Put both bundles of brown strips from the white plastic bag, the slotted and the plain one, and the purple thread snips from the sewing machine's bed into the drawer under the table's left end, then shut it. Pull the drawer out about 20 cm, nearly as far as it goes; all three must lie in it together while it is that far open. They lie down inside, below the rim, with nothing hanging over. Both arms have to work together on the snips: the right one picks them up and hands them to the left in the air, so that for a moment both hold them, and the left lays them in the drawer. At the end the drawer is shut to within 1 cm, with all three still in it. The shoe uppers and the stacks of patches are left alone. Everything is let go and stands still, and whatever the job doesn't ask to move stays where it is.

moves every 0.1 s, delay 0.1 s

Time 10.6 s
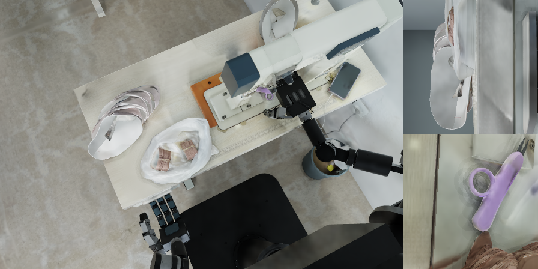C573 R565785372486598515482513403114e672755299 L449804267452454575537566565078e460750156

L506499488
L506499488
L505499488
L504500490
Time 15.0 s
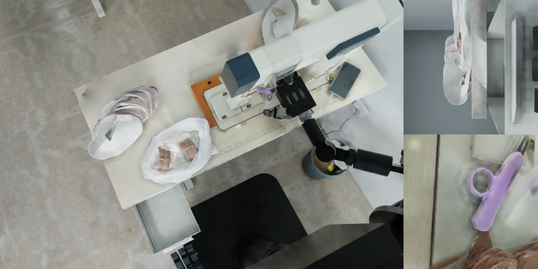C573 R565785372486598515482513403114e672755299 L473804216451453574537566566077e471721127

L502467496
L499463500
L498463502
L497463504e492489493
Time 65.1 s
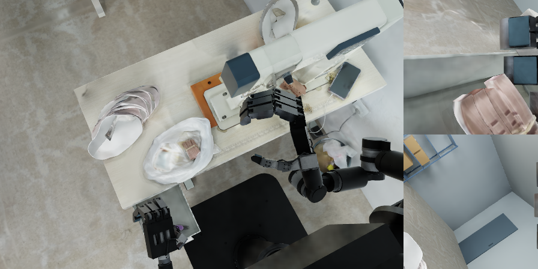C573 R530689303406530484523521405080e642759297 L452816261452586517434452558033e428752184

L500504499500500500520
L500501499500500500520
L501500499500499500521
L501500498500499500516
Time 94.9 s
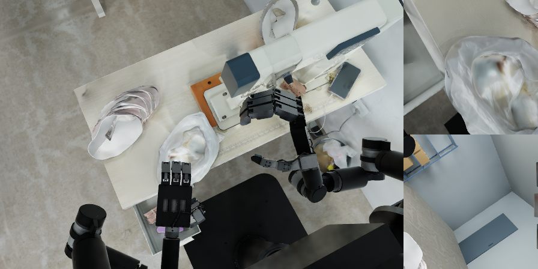C573 R530689303406530484523521405080e642759297 L486768282498599513440488579092e417729241

L508507508499492497500e523510505
L509506509498492497500
L509506508498492497500
L508507508499492497500
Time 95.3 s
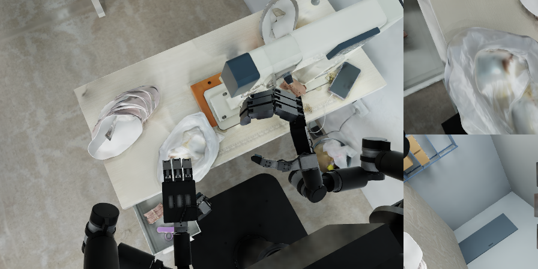C573 R530689303406530484523521405080e642759297 L490771286501599511431493572092e426733241

L508507508499492497500
L508506508498491496500
L509507508498491496500
L508507508499492497500
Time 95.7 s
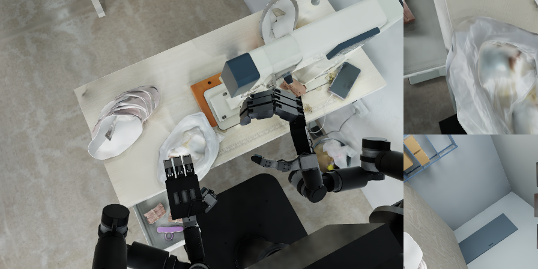C573 R530689303406530484523521405080e642759297 L493774290505599509421498561092e436738240

L507508507499493498500
L506510507499494498500
L506511506499495498500
L506510506499495498500
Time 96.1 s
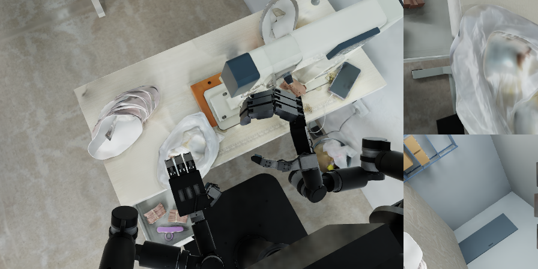C573 R530689303406530484523521405080e642759297 L496778293507599508415502553092e443741239

L506509506499495498500
L504511504499496498500
L503513502
L502514502499498500500
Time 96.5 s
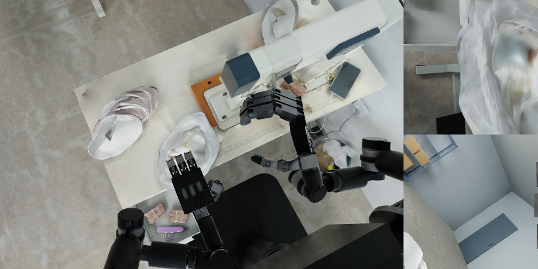C573 R530689303406530484523521405080e642759297 L497783295509599508413504549092e447742237

L502514502
L502512502500499499500
L501512501
L500513500
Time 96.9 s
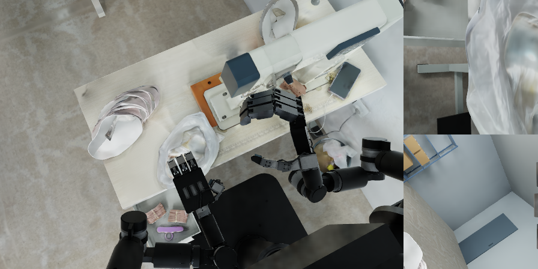C573 R530689303406530484523521405080e642759297 L498789296510599508412505547092e449744235

L500514500
L500509500
L500507499
L500510500
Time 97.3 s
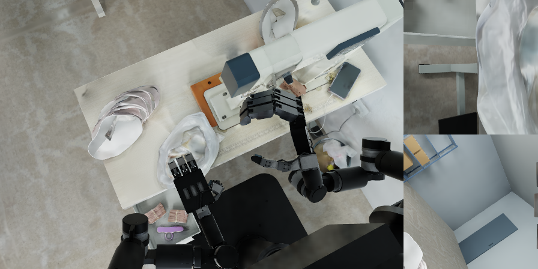C573 R530689303406530484523521405080e642759297 L498794296510599507412505547092e449745234

L496507499
L492501498500502501500
L488500497500503501500
L486500497500504500500
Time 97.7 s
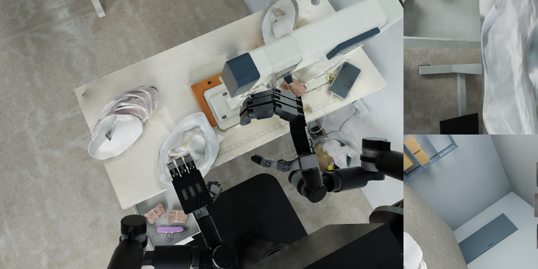C573 R530689303406530484523521405080e642759297 L495795295509599507413505549092e446745233

L491500498
L490500498500503500500
L488500498500506500500
L488500499500505500500
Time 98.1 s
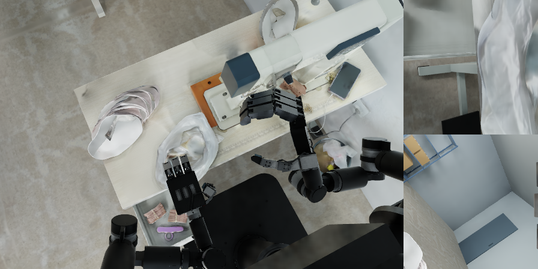C573 R530689303406530484523521405080e642759297 L490794294510599507416505554092e438743233

L488500499500505500500
L487500499500507500500
L489500499500506501500
L488500499500505501500
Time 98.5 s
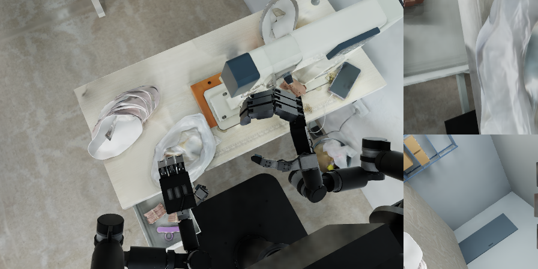C573 R530689303406530484523521405080e642759297 L485795293511599505422505562092e427739234

L487500500500507500500
L488500501500506500500
L488500500500505500500
L487500500500507500500
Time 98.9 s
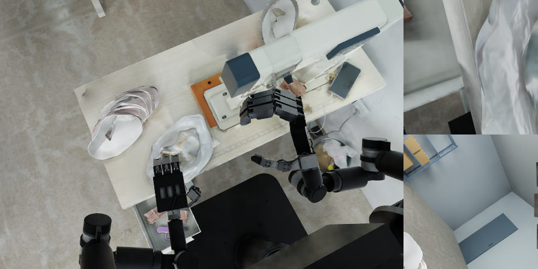C573 R530689303406530484523521405080e642759297 L480795293512599504428506570092e418735234

L489500501500505501500
L489499502500505501500
L488499501500506500500
L488500501500505500500
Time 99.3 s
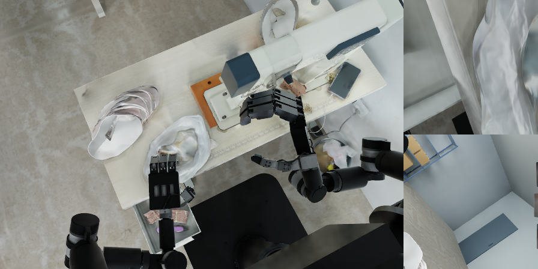C573 R530689303406530484523521405080e642759297 L476794294512599504433505574092e412731234

L491500501500504500500
L499499499
L506498497
L508488496
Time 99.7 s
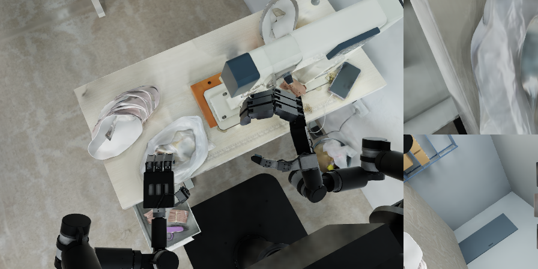C573 R530689303406530484523521405080e642759297 L475794293512599503436505577092e408727234

L506480497
L505469496
L504461495
L507456489
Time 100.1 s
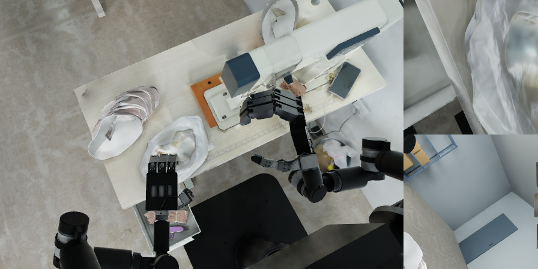C573 R530689303406530484523521405080e642759297 L478782291512599503437505578092e407725235

L508454484
L505474490
L502494498
Le502497504
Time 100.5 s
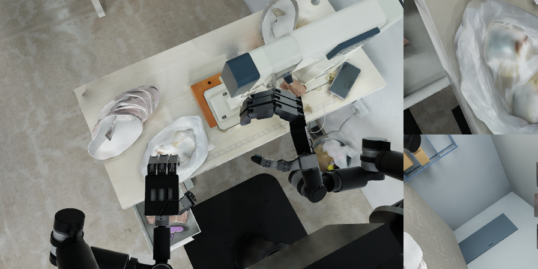C573 R530689303406530484523521405080e642759297 L480770287512599503437505577092e407723237

hold
hold
hold
hold
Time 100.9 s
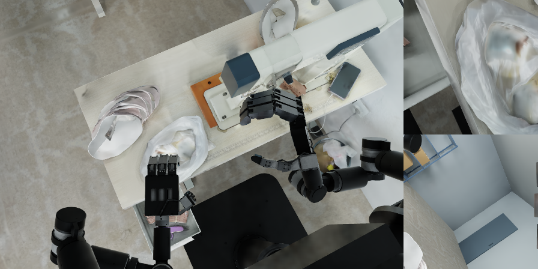C573 R530689303406530484523521405080e642759297 L480770287512599504437505577092e407723237

L500501501e499500500
L499501502502501500500e499502497
L499502502504501500500e497504493
L499503504506501500500e497508489
L499504503507502500500e496509485
L498505501508503500500e494510481
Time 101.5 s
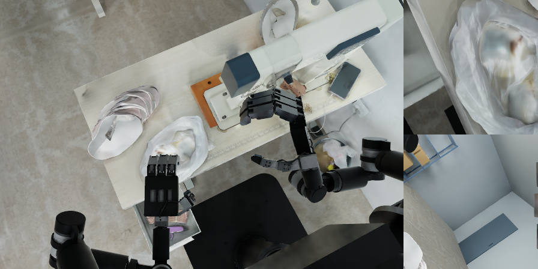C573 R530689303406530484523521405080e642759297 L479771288512599511438499579092e405725233

L499507498509504501500e494511478
L499510493509506504500e494511476
L501512487509509505500e492509474
L503515481509511506500e492508473
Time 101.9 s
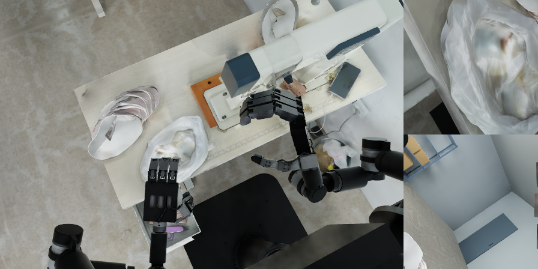C573 R530689303406530484523521405080e642759297 L479775285510596525448483584092e402730222

L505520474508513508500e492507472
L507524466506515509500e492505471
L509528457504517510500e491503471
L510531450503519511500e491501471
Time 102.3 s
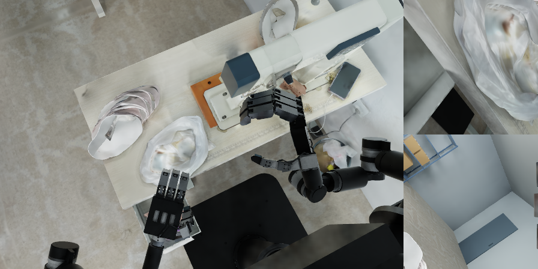C573 R530689303406530484523521405080e642759297 L482784272505595532468471590092e399731211

L509535443502521512500e491499472
L507537437500521512500e492497475
L503537432498521512500e492496477
L500536430497521511500e492494479
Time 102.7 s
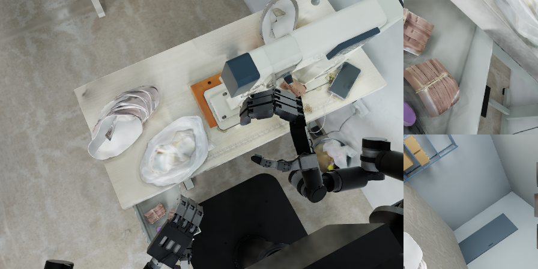C573 R530689303406530484523521405080e642759297 L486799245499595532504468595092e395731200

L497534432496520511500e493494481
L495530436495518510500e494494484
L492525442496515508500e495495487
L491520452497512507500e497496489
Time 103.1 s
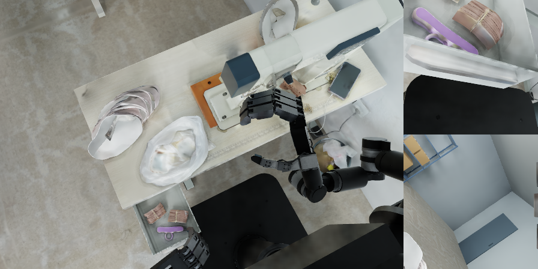C573 R530689303406530484523521405080e642759297 L484812218493596527533477592092e393728193

L493514465497509505500e497496493
L496508480498505503500e498498496
L498503493e499499498
hold
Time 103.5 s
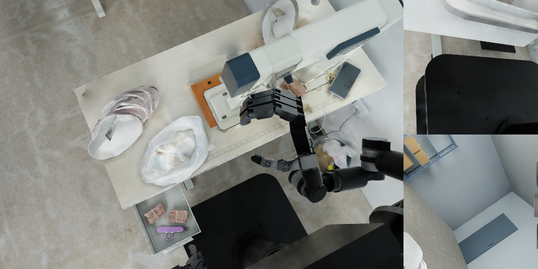C573 R530689303406530484523521405080e642759297 L482816208491596525542481589092e392727191

hold
hold
hold
L499506502500501500466
L498512504500501500466
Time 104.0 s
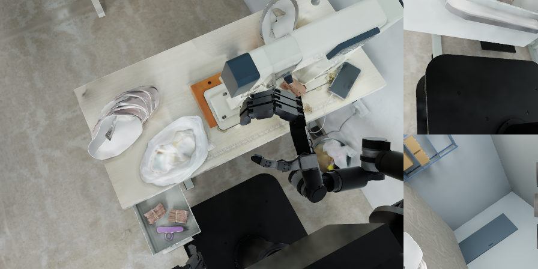C573 R530689303406530484523521405080e642759297 L481818208490597524543482589056e393728191

L498513505500500500505
L499513504
L498512504
L497506508500500500495
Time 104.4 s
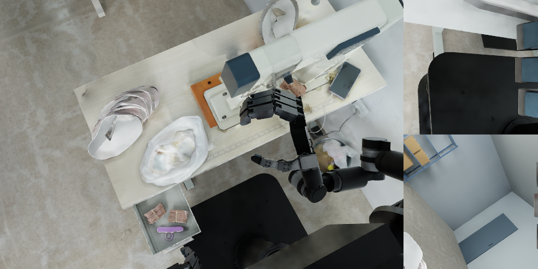C573 R530689303406530484523521405080e642759297 L480823210491597524543482589054e395731192

L495502512500500500495
L494502513
L494503513
L495502511
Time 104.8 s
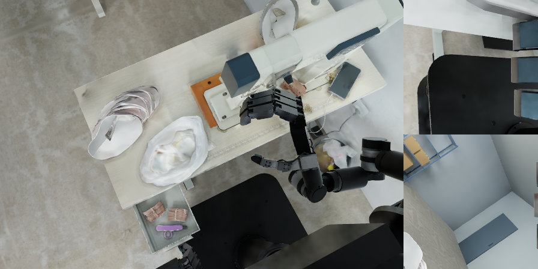C573 R530689303406530484523521405080e642759297 L478824215491597524543482589052e395731194

L495501511
L494500513
L493500513
L493500513
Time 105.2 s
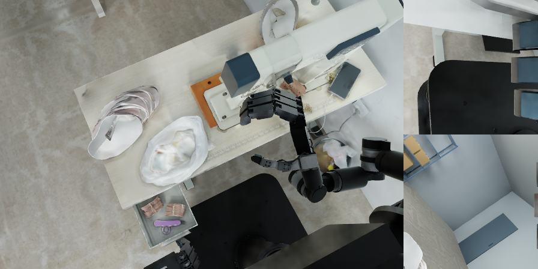C573 R530689303406530484523521405080e642759297 L476824219491597524543482589052e394730196

L494500512e500499510
L494500513e500499510
L494500514
L494500513
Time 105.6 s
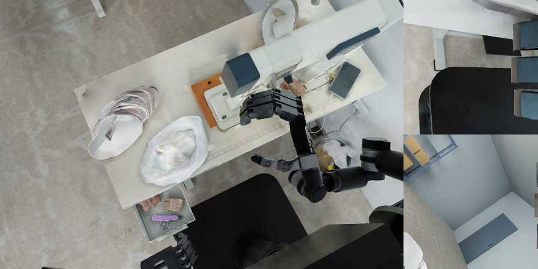C573 R530689303406530484523521405080e642759297 L474824225491597524543482589052e394729199

L494500513
L494500513
L495499512
L494499513
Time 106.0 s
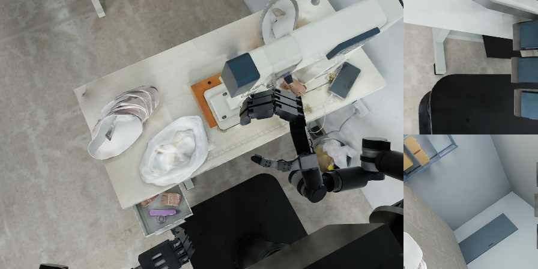C573 R530689303406530484523521405080e642759297 L472824229491597523543482589052e394729201

L494500514
L494500514
L494500512
L494500512
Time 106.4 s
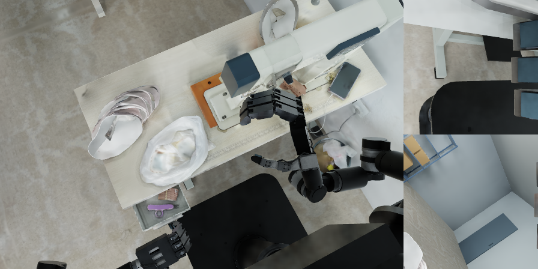C573 R530689303406530484523521405080e642759297 L469824234491597524543482589052e393728202

L494500513
L494500514
L494500513
L495500512
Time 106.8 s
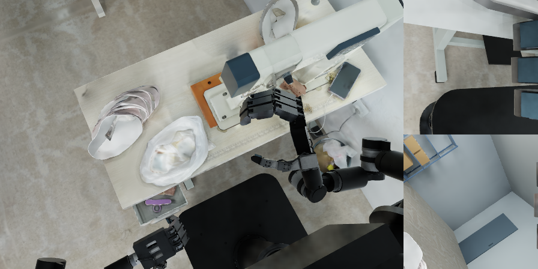C573 R530689303406530484523521405080e642759297 L466825240491597524543482589052e393728204

L495500512
L494499513
L493499514
L494500514
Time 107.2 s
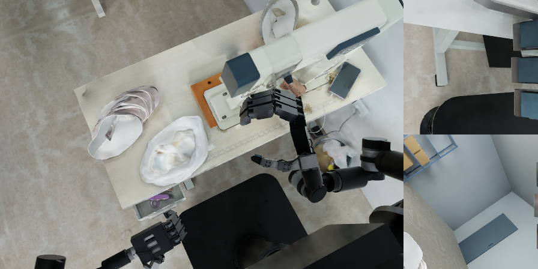C573 R530689303406530484523521405080e642759297 L463825245491597524543482589052e394727206

L495500511
L495500511
L495500512
L494500513
